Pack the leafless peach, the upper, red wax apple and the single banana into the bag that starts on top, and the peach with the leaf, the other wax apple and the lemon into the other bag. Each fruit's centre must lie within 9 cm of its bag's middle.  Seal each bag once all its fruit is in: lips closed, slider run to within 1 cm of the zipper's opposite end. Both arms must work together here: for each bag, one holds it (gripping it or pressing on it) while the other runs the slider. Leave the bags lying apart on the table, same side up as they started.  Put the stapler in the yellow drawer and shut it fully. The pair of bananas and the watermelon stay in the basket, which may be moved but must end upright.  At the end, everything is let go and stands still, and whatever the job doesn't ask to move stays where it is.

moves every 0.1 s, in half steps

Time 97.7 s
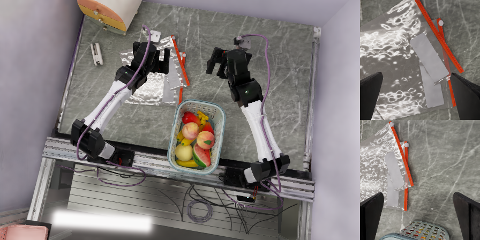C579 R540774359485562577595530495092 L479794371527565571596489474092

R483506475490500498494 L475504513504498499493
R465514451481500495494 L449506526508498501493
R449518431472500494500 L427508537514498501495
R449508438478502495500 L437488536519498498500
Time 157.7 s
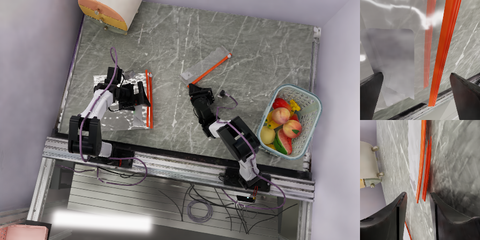C579 R517839356494538592527589465032 L459836330554584509584446507091

R508496450 L475446479518504516500
R509490444495502497500 L494442489541504528500
R502462439495500497500 L505448491558502540492
R496434441 L509462485559496544492
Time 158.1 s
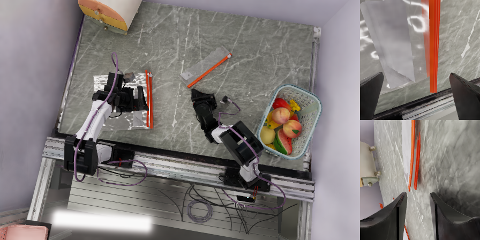C579 R520838348495541591530588462032 L458829326543588522590457494087

R494402445 L502476493559486547489
R491374458505502506500 L497480503562480547494
R464404478499476508495 L495476509565478548491
R442452493488450504495 L491470515568474545494
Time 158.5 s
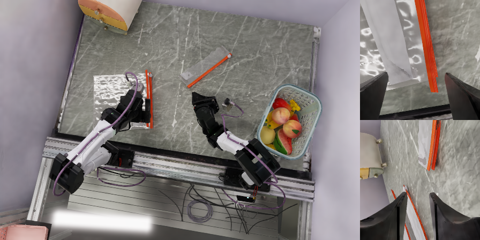C579 R519826342491543590533586462030 L461827320523586545597483483076

R417492506480426504490 L490466519571472546492
R397494517478412505494 L490464519574470543495
R381484515481402508490 L485460517577470543492
R371478507482396510494 L481460515575470545495
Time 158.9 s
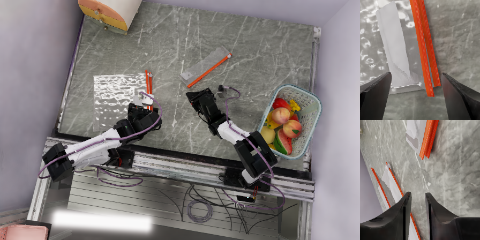C579 R511832345465557574548579462019 L464825318504571570598510483067

R372476498482392512491 L479456512576470546492
R378476496480392511494 L483446511579472544495
R384478491480392511493 L490438516566478524500
R392478488479394509500 L492440522549484506500
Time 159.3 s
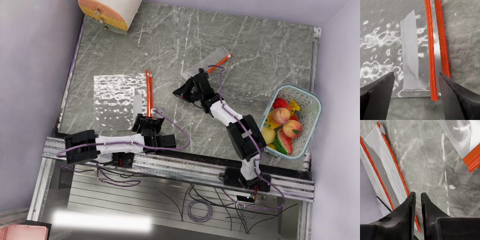C579 R495835348436565542562575477008 L463825316484548586593537496061

R401478483478394511492 L488446523532490495500
R407480478476396509494 L494452521522494492500
R426488470480422511500 L500460516516496495500
R447496458485450513500 L500464513513496494500
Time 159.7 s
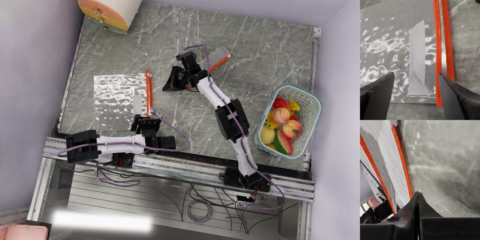C579 R483839352426567507567574496000 L462821318482541589593536502061

R460502448489472514500 L502470512510498497500
R450496464495482517500 L501482507506498498500
R448484478501486517500 L498492504
R455478485504490517500
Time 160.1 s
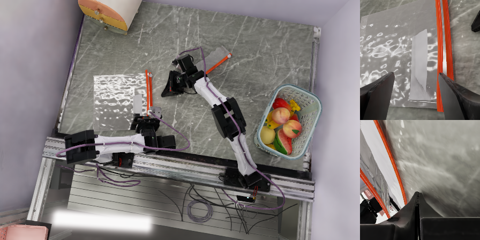C579 R481843347425566499566575497000 L462818319482538591594534504061

R462470492504492515500
R465472492503494513500
R470470491503494513500
R470472491503494513500
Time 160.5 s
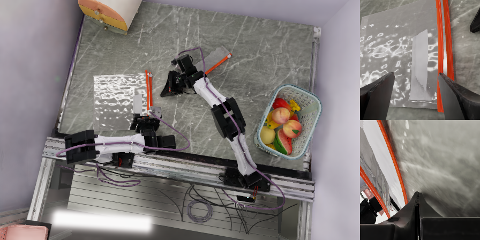C579 R480843347424565499565576498000 L462818319482538591594534504061

R472472492502494512500
R477474493500496510500
R481476495500496510500
R482478497502496509500
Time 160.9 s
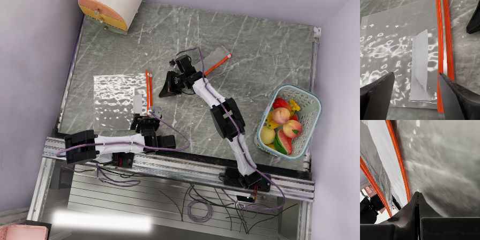C579 R478842346422563497563578499000 L462818319482538591594534504061

R486480499501498507500
R491484502
R495486504
R498490507
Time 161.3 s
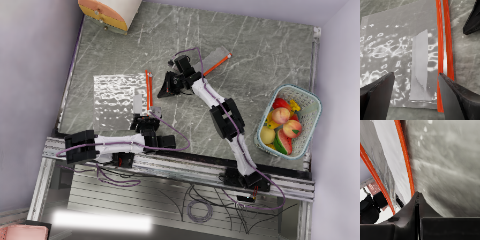C579 R476841346421561496561579499000 L462818319482538591594534504061

R499490506
R499490506
R499492506
R499492506
R499492506
R499492506
R500494503
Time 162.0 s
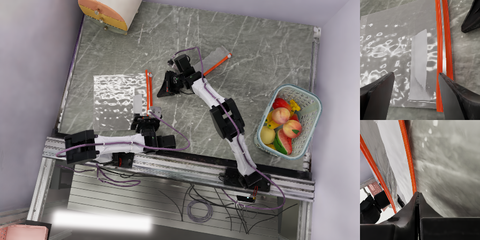C579 R476840346421561497561579500000 L462818319482538591594534504061

hold
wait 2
R490500500
R474498500
R464498501
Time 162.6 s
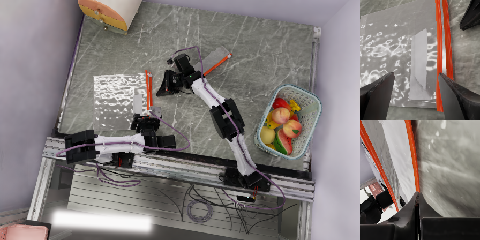C579 R475838347420560498560580501000 L462818319482539591594534504061

R456506497
R461524493496500495500
R465540492494500492500
R482546494492502491500
